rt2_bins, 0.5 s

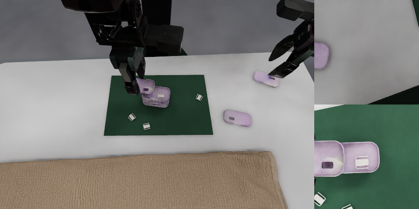R 400 -66 95, -2 11 -99, 97 -23 -4, 47. L 340 357 77, -10 -19 -98, -95 32 3, 60. Camera 715 -23 559, -47 1 -88, 4 100 -1

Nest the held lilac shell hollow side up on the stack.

0 128 129 120 111 125 134 157 128 148 110 151 116 114 93
